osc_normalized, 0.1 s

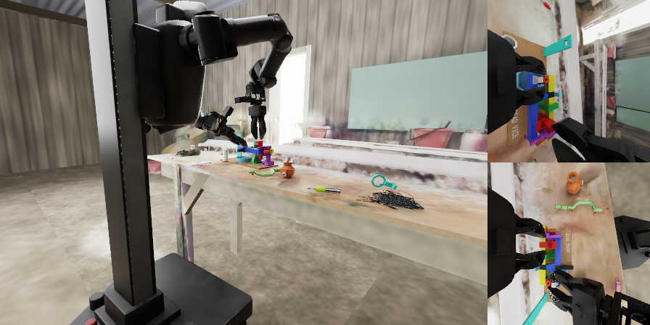R 478 -81 154, 6 -4 -100, 21 98 -3, 34. L 504 43 103, 83 -18 -52, -21 -98 1, 32. Camera -577 -840 258, 76 62 -18, 63 -77 0

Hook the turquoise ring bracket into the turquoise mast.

[0.001, 0.002, 0.011, 0.000, 0.000, 0.000, 0.27, 0.000, 0.000, 0.000, 0.000, 0.000, 0.000, 0.33]
